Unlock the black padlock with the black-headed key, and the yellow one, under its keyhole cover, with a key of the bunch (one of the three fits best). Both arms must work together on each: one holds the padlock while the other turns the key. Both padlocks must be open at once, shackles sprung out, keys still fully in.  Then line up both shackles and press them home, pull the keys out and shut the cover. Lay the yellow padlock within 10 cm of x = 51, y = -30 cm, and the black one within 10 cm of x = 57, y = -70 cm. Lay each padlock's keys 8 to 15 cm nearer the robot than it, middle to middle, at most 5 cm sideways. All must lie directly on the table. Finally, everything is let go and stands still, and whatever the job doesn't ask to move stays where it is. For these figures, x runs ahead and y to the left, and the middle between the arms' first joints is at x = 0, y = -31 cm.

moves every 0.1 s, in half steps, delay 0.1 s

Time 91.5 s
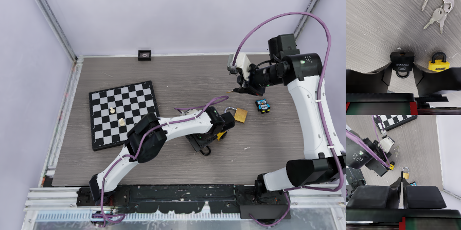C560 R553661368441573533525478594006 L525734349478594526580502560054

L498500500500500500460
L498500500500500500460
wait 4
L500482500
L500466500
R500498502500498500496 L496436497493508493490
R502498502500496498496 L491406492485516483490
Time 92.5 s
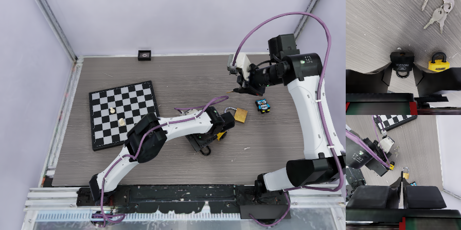C560 R553661368441573533525478594006 L525734349478594526580502559054

R502496502503490494496 L482378488473542458490
R502494502506484491496 L473348483466564434490
R501490504509478487496 L464322485474590410490
R499486504511474484496 L479308494488606390490
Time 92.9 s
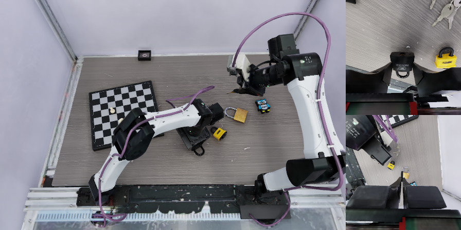C560 R553661368441574531520477595006 L515723346497600508590499543054

R498488502514470480496 L482314497511618380490
R496490499514468478496 L485322495529624379490
R494494497515466474496 L481332494549624381490
R493494497517466473496 L479332494565620382490
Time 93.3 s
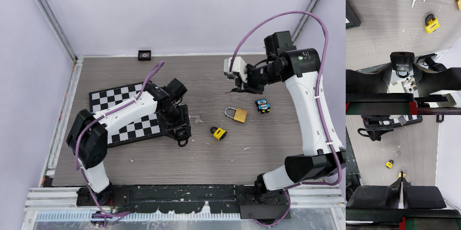C560 R551660368441577527505470595006 L504704347546589498589454501054

R489498492518462471496 L478340496579612385490
R488498490520462471496 L479346494589606387490
R482498488522460470496 L487364493595598394490
R478498488522458470496 L491378492599590399490
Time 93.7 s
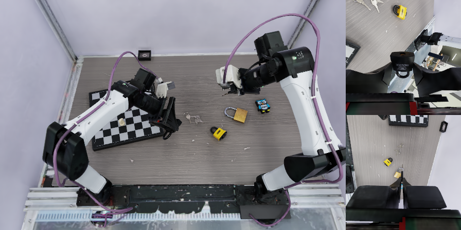C560 R547660365445580522486465592006 L497691349575566494558431457054

R473498483524454468496 L504398491599582405490
R471496480526454468496 L510412492599574409490
R466496475530452469496 L523430494596566414490
R462496473530450469496 L533442500593560418490
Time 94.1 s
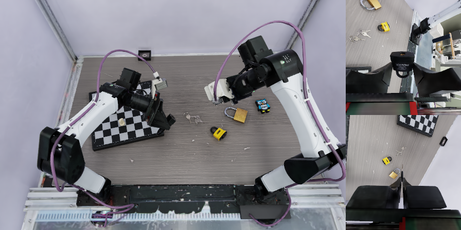C560 R539661361450585517457459581006 L494687350591539485510444418054

R459498468533448468496 L548460505588552423490
R458502466535446466496 L559476513581548428490
R454506463535444466496 L572498518571542436490
R452506464537444466496 L583510524566538441490
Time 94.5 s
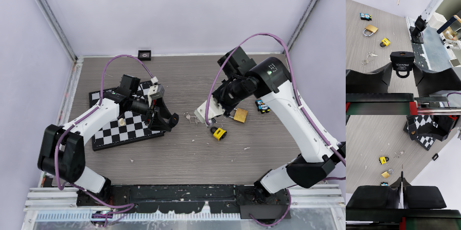C560 R530661353456588515434457561006 L498690352595524480488470405054

R455512477536450470496 L582504518558534450490
R460520486533458474496 L575490514551530455490
R470536507528474483496 L555464510542524463490
R476544520523484488496 L536450503532520469490
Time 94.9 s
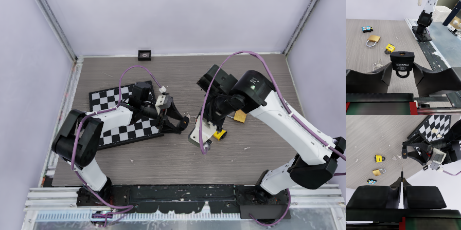C560 R521666346464592514414461533006 L509702356596514475476492403054

R485534528517494495496 L521444496525518476490
R486518530515496499496 L516446491520518479490
R489502524514498501496 L513454486513518484490
R496496520512498500496 L511458486511516486490
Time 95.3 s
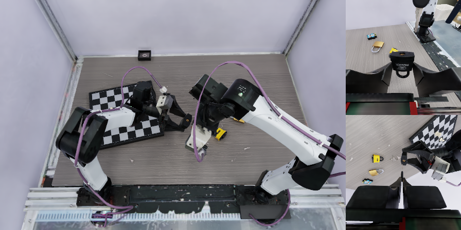C560 R519671347465592516413462530006 L510700357596511474474499403054

R501496515511498498496 L511462486510516488490
R504496513509498498496 L510464488510514488490
R504496511509500498496 L507470493508510491490
R506496511507500497496 L506474501507506493490
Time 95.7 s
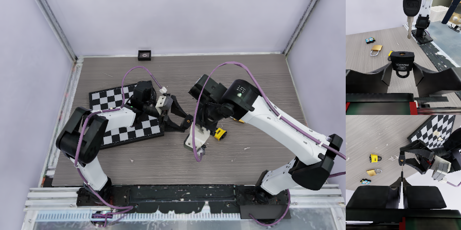C560 R518671348464592518413461529006 L511697355595507468468502405054

R504496509507500497496 L503482507505502497490
R503496505 L503488507
R503496505 L501496504
hold
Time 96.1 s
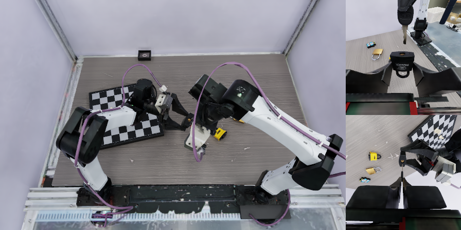C560 R519671349466592520412461528006 L512695355594506467466505406054

hold
hold
hold
R500502502495504505496
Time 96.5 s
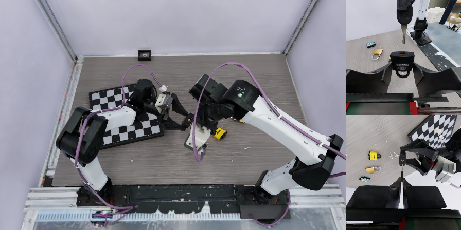C560 R519671349466592521412461528006 L512695355594506467466505406054

R501504504490506508496
R501504506488508510496
R499506504486506512496
R496510501488506510496
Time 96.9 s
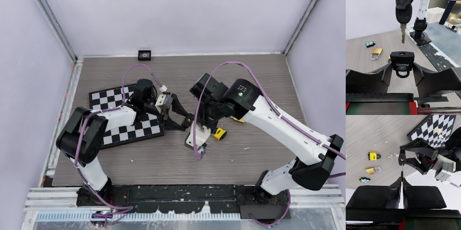C560 R519671350464591520414460530006 L512695355594507467466503406054

R492516500491504506496
R490520498491502504496
R490522500493502505496
R490518498493502505496
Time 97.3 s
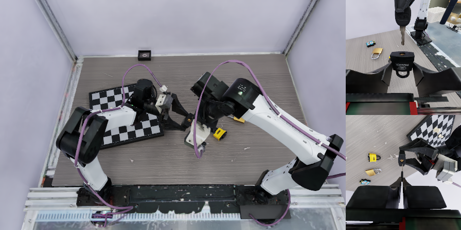C560 R518672351463591518414459531006 L512695356594507467467504406054

R490518500493502505496
R490516500493502505496
R492514500493504505496
R494514499493504503496
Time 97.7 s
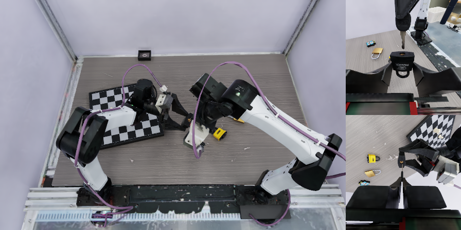C560 R518674351463591518414459531006 L512695356594507468467504406054

R494510497493504503496
R496510497493504503496
R496510497493504503496
R498510498491504502496
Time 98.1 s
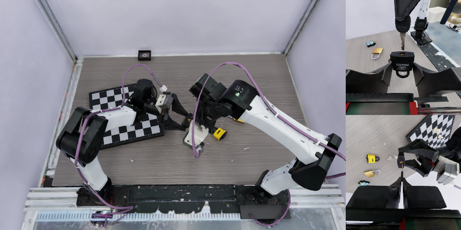C560 R517674351462591519415458531006 L512695356594507468467504406054

R497508495493502503496
R498506498494502501496
R500506500
R500504500
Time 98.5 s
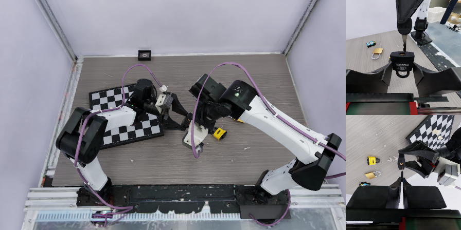C560 R517675351461591517415458533006 L512695356594507468467504406054

R500504500
R500504500
hold
hold
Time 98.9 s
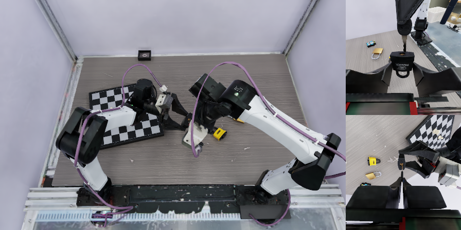C560 R517675351461591516416458533006 L512695356594507468467504406054

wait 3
R502500500
R504502503
R503506505
R505508505
R503508505
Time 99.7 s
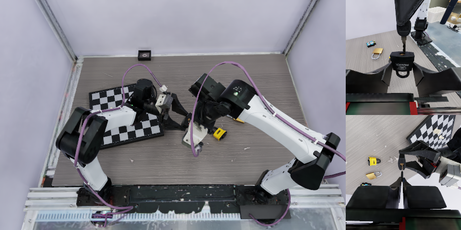C560 R517676351462591516416459534006 L512695356594507468467504406054

R500510502
R498506502
R498506502
R498504502
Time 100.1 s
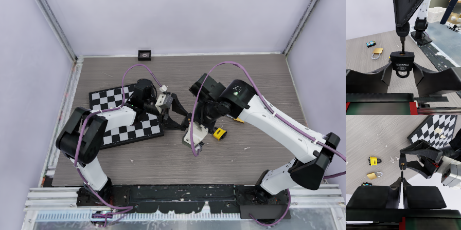C560 R518676351463591516416459535006 L512695356594507468467504406054

R498504502
hold
R496498501
R498496502
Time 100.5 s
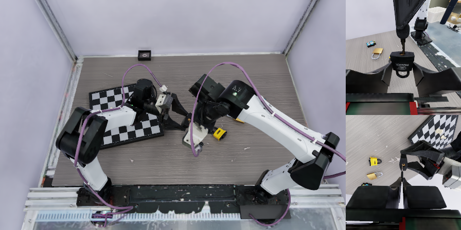C560 R517677352463591516415459534006 L512695356594507468467504406054

hold
hold
hold
hold
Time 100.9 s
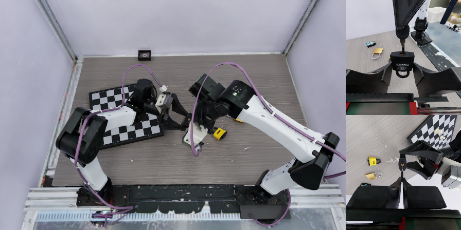C560 R517677352462591516415459534006 L512695356594507468467504406054

R500500500
R498502500
R498504502
R498504502
R496506501
R496506501
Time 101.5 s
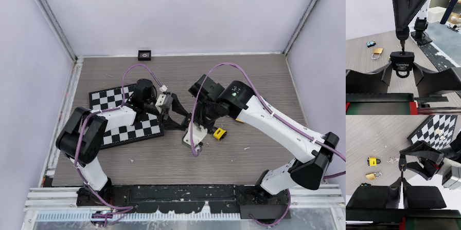C560 R517678352462591516415459533006 L512695356594507468467504406054

R498504502
hold
hold
hold
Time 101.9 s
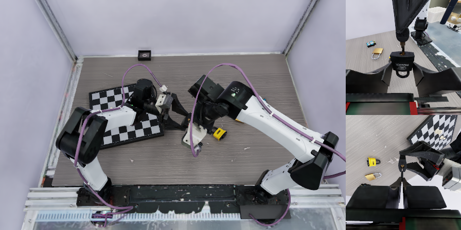C560 R517678352462591516415459534006 L512695356594507468467504406054

R496502501492512499496
R493504505485526495496
R491504504485524493496
R491502504488518490496
R498504502503490493496
R502506502517468495496
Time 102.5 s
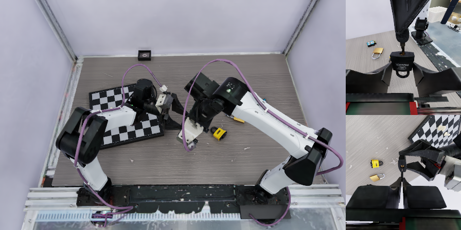C560 R516678353465593513417463542006 L512695356595507468468504405054

R504510501524460503496
R506512499526462511496
R502510498511492516496
R500510500496518520496
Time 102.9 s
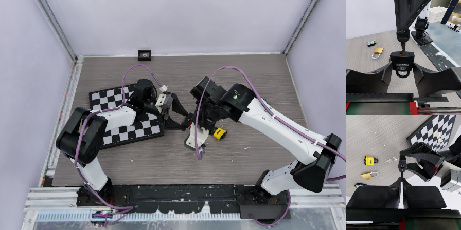C560 R517679352457589518415454524005 L512695356595507468468504405054

R494510501484534509496
R489508502477544504496
R487506506482522488496
R486506510489500473496
